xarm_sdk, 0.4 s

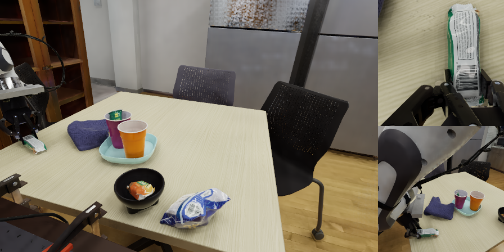R 462 404 16, -11 -36 -93, -96 28 1, 38. Camera -2 -345 421, 86 28 -43, 33 -94 5
arm.set_servo_cartesian([462.5, 404.3, 15.8, 179.6, -22.0, -105.8])
arm.set_gripper_position(371)

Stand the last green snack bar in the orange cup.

arm.set_servo_cartesian([466.2, 374.7, 93.5, 179.6, -12.5, -102.0])
arm.set_gripper_position(0)
